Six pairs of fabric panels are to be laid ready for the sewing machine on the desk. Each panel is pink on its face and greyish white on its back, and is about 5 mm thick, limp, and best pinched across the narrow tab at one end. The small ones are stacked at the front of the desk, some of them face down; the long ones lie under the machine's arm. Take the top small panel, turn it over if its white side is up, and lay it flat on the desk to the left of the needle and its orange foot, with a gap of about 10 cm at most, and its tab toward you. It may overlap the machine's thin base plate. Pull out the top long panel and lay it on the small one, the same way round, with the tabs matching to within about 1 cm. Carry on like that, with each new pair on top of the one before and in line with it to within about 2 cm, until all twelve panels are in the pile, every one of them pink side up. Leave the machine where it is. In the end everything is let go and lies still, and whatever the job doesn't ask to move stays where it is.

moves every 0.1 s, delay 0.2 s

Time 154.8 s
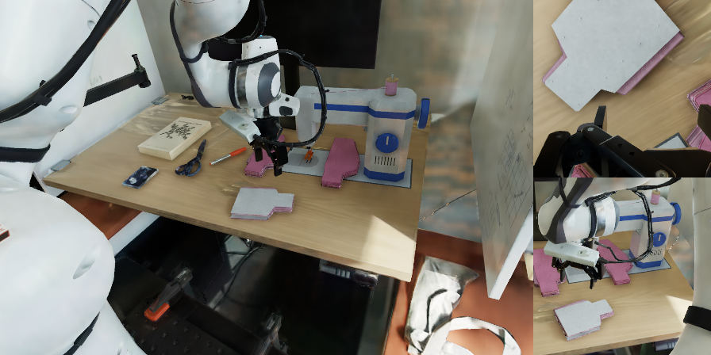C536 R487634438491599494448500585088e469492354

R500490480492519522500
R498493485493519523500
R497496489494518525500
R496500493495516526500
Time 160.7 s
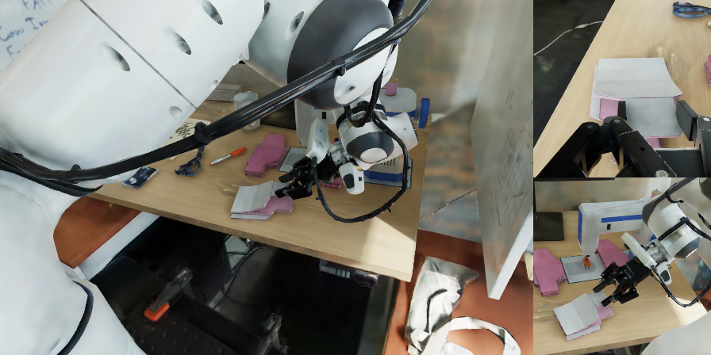C536 R491633423417553517519498598053e500512339

R470444492491502472490
R475451489492503474490
R487470486494503481490
R497486485496503487490
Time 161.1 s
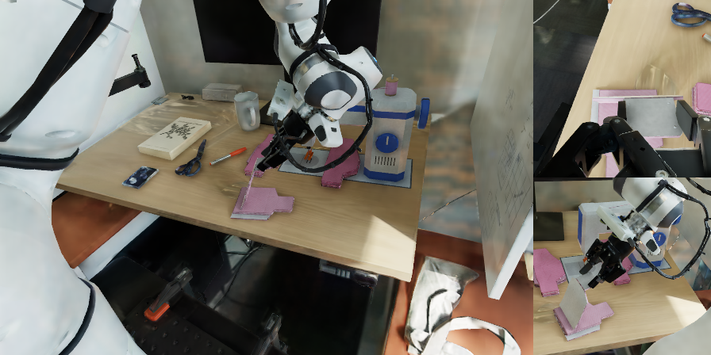C536 R480613427433573513517499599053e484487338

R505498486497503492490
R508505489498503494490
R508506493498503495490
R507503496498502495490
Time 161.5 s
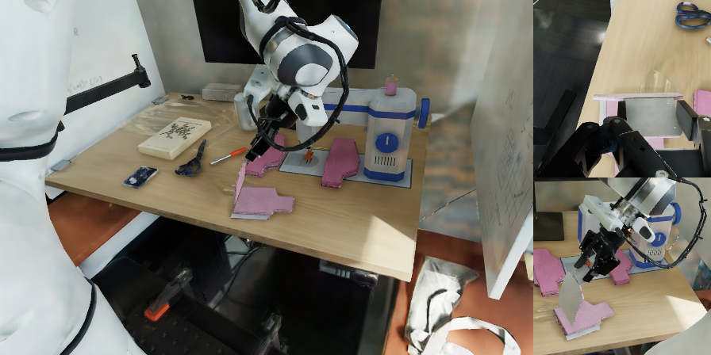C536 R478608424439578512518500598053e476479335

R505500497499501496490
R503498499499501497490
R501498499
hold
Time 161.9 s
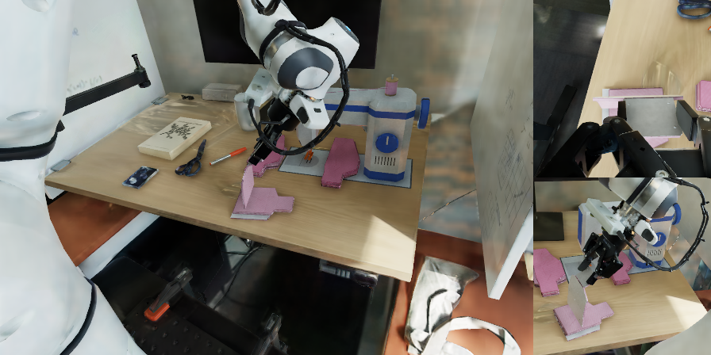C536 R480610424441580512519500598053e476478335

hold
hold
hold
hold
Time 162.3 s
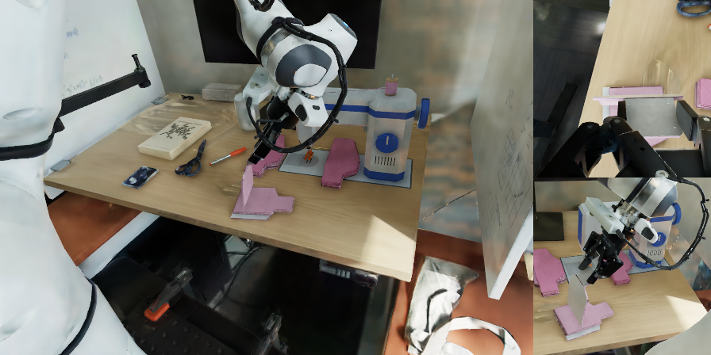C536 R480609423443581512520500598053e475477335

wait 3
R499500506500495497490
R498499511499490493490
R497498518499485489490
R497497524499482486490
R497497527499481484490
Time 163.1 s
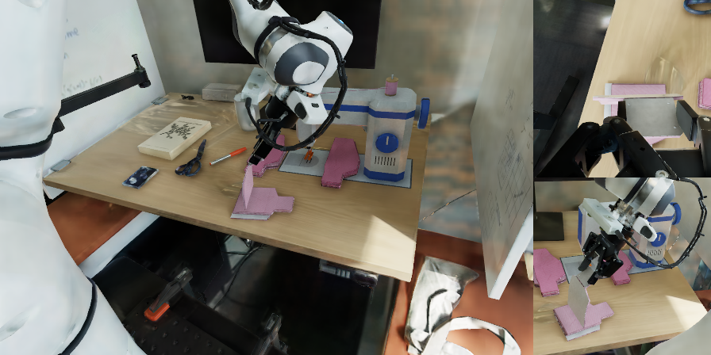C536 R479609424447584506512500599053e473477336

R499498528500480484490
R500499528501480484490
R501500527502480484490
R502501527503480485490
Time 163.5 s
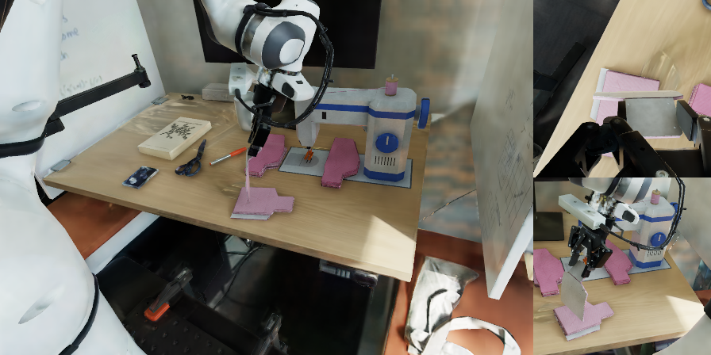C536 R477607430463593496490500600053e468478340

R501502526504480485490
R501502527504480485490
R501503527505479485490
R501502527506479486490
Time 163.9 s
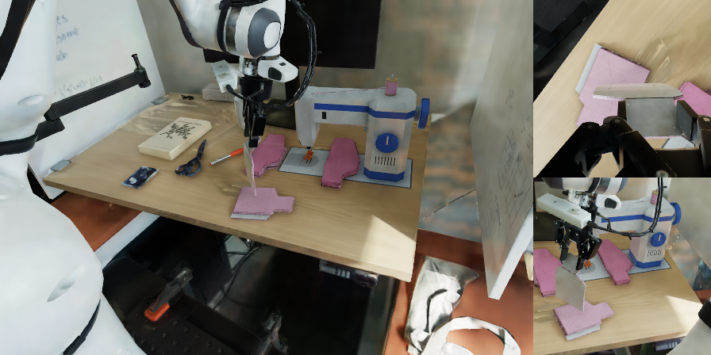C536 R477606436479597494472500596053e464478342

R501502527507479486490
R501502526508478487490
R502503526508477487490
R503504528509477487490
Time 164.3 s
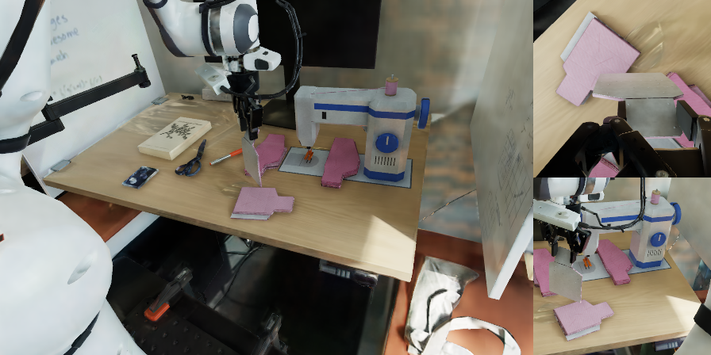C536 R476605445498600499451500587053e460478345

R504506530509476487490
R507507536510476488490
R509509541510476489490
R513511546510477490490
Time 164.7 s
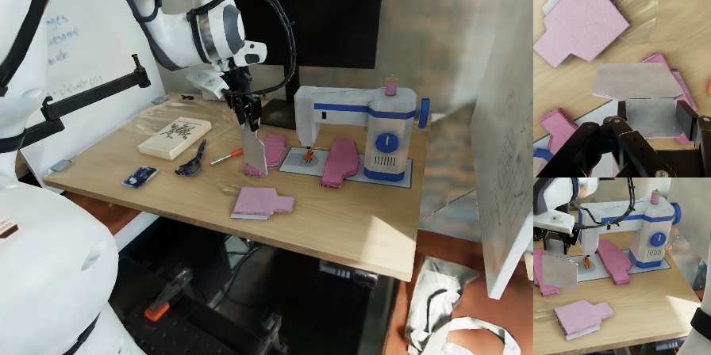C536 R476604454512599511433500574053e457479347

R516512550510479491490
R515512546508482493490
R516513548508483493490
R517512551509483493490
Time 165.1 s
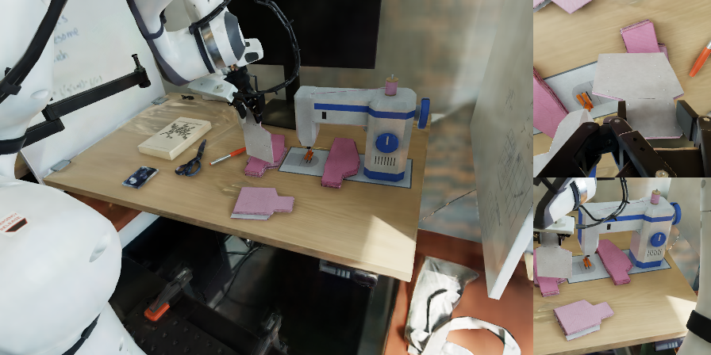C536 R478605464517596524421499561053e457482350

R516512550509483493490
R517513552509483494490
R517514553510483494490
R516513548509485495490
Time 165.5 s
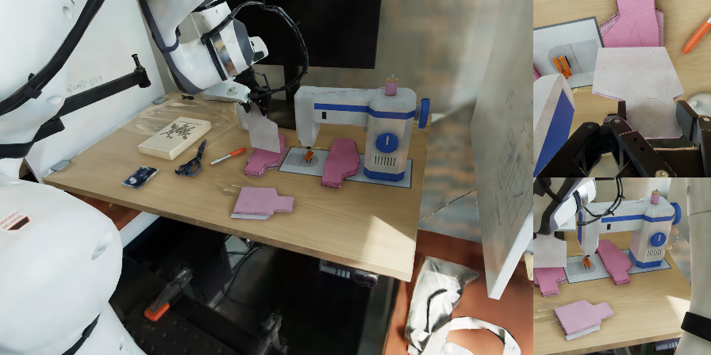C536 R481606478519591537412499547053e459489356

R510521523506489496490
R503528499503493497490
R497532481501495498490
R492535471
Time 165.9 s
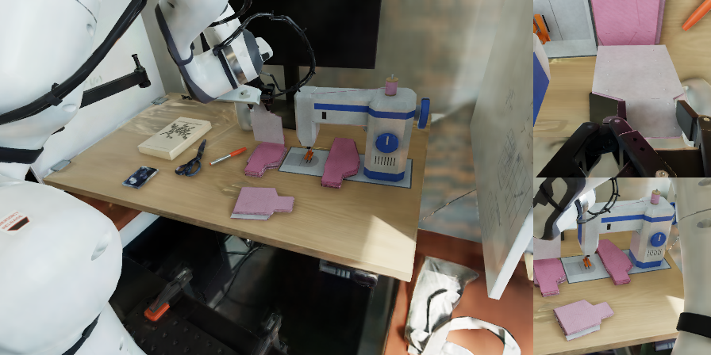C536 R483608486518587545407499538053e461495360

R489535466
R488536463
R491528471
R492529473
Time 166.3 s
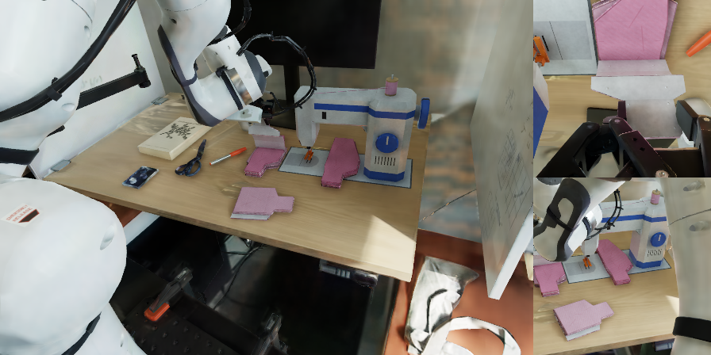C536 R480619478517587547406500534053e458496361

R494530476
R495532477
R495532480
R497525486
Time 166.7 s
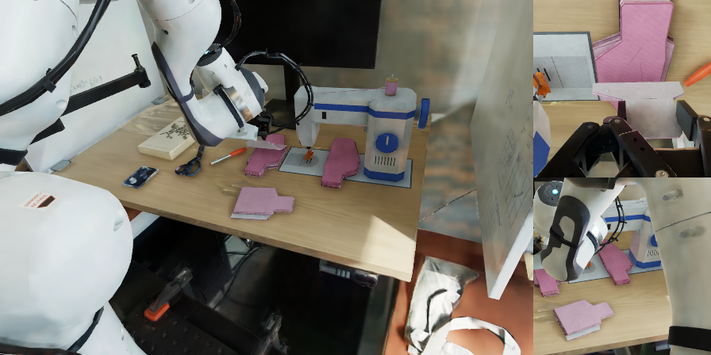C536 R477625471517587547406500535053e453496363

R499522490
R501520493
R502519494
R502519495
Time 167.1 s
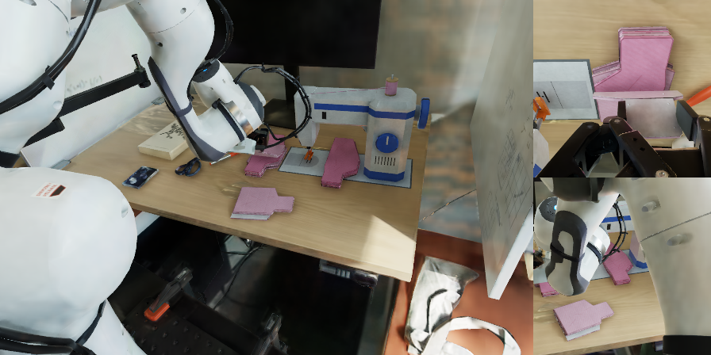C536 R475632467517587546406500534053e448499365

R502518495
R502518496
R502518496
R502517496
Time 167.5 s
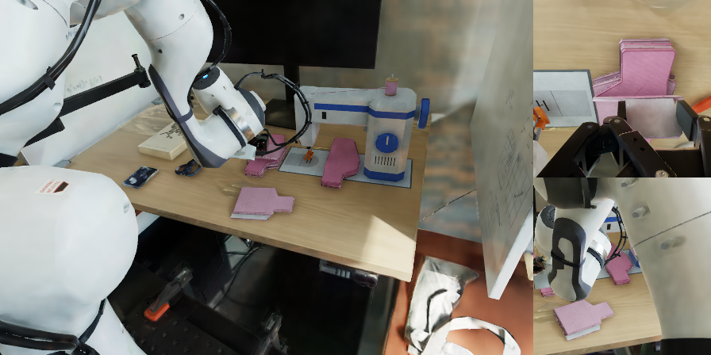C536 R475635465517587546406500534053e447501367

R502514497
R502512498
R503510499
R503508499
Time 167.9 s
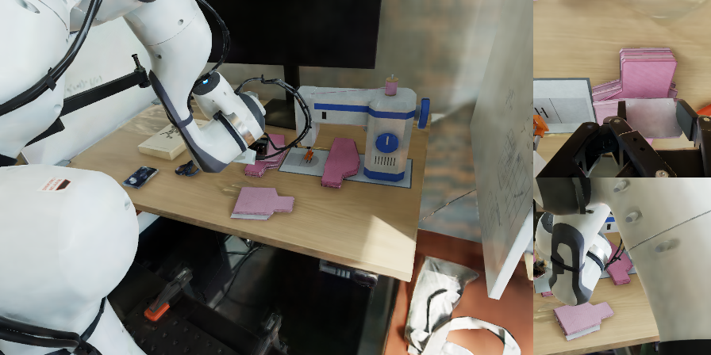C536 R475637465517587546406500534053e446502367

R503508499
R503508499
R503508499
R502506500
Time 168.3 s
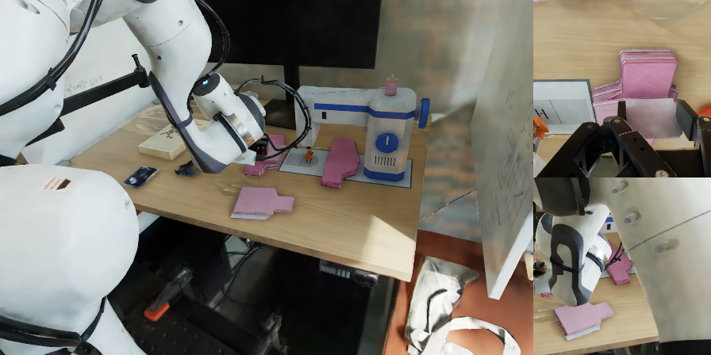C536 R475638464517587546406500535053e445503368

R502503501
R501500503
R501499503
R501499503
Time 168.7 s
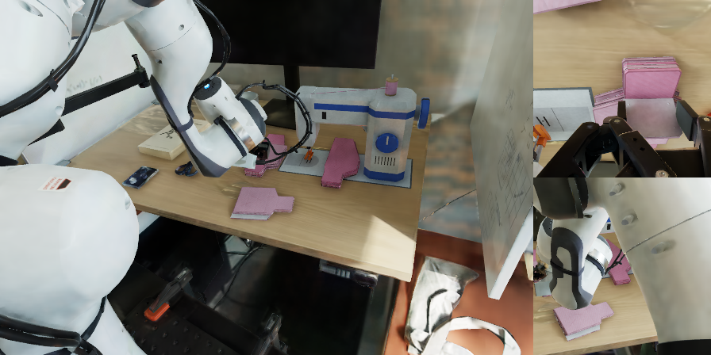C536 R475639464517587546406499535053e445504368

R501500502
hold
hold
hold
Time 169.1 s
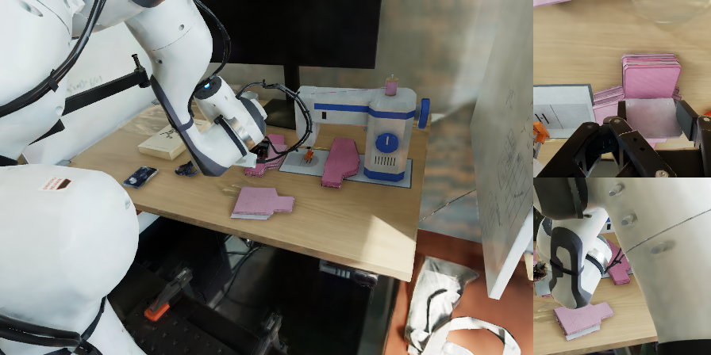C536 R475639464517587546406500534053e445504368

hold
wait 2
R500499499500501500536
R500499499500501500536
R500498499500500500535
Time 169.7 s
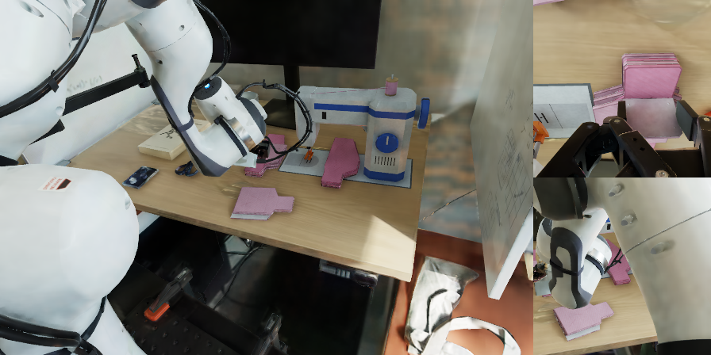C536 R475639465517587546406500534053e445504368

R500498499500500500526
R502484491499500500516
R504470482499500500507
R516469474497500501500
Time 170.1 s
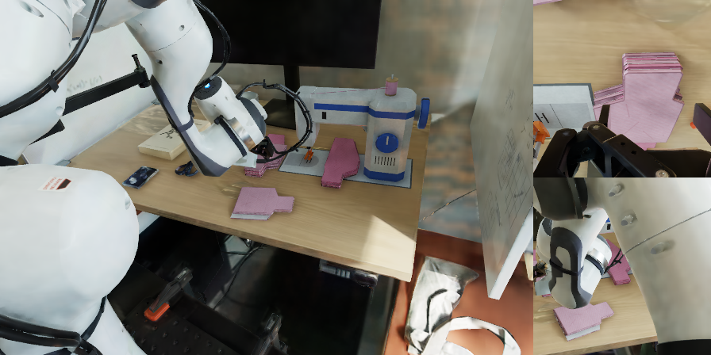C536 R476639465517587547406500535088e446503368

R527472466495500502500
R535479460493500503500
R527484466494499502500
R526488468495499502500
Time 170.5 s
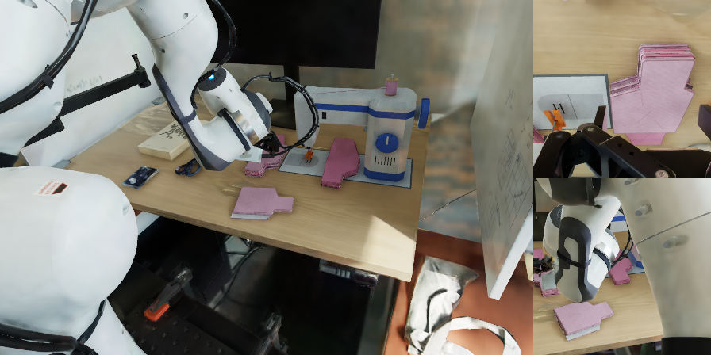C536 R481634461517587545406500535088e450499365

R525491470494498502500
R527494469493498503500
R521493475495498502500
R527493476495498502500
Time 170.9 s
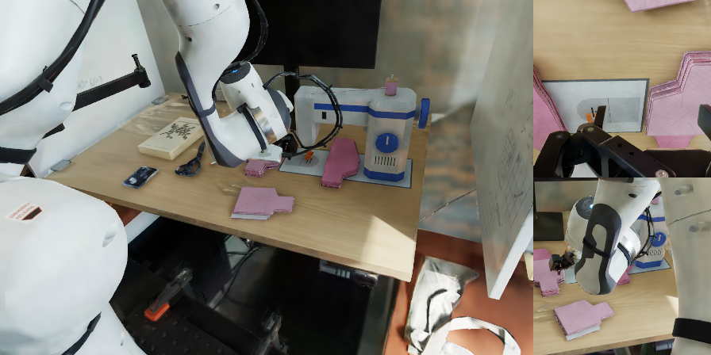C536 R493633453516590541406500535088e463495359

R528496477494498502500
R531498477493498502500
R526496484495499501500
R530499488496499501500
